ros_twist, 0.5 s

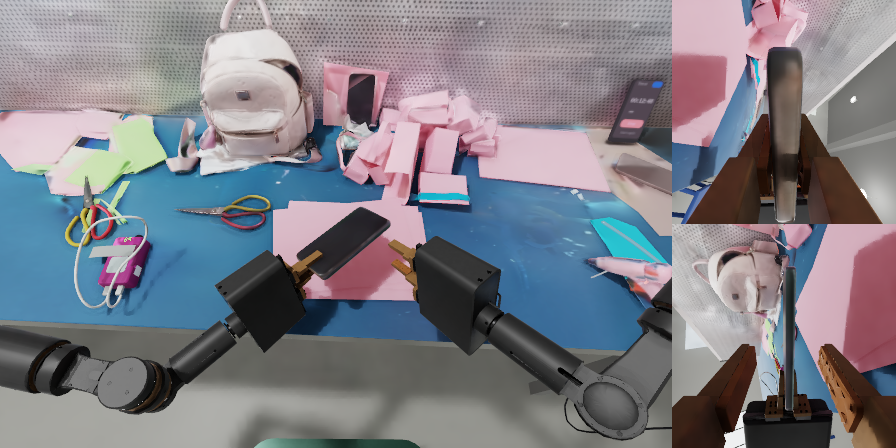R 476 -92 152, 75 57 -34, -27 -22 -94, 34. L 486 38 116, 70 -72 -3, 24 19 95, 9. Base. Head 0 57. Camera 237 1 587, 57 1 -82, 1 -100 0

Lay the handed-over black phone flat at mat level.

right_twist: {linear: {x: 0.000, y: -0.001, z: 0.000}, angular: {x: 0.00, y: 0.00, z: 0.00}}
right_gripper: {position: 0.034}
left_twist: {linear: {x: 0.034, y: -0.065, z: 0.014}, angular: {x: -0.08, y: 0.02, z: -0.26}}
left_gripper: {position: 0.000}
cmd_vel: {linear: {x: 0.000, y: 0.000}, angular: {z: -0.003}}
head: {pan: 0.00, tilt: 0.00}
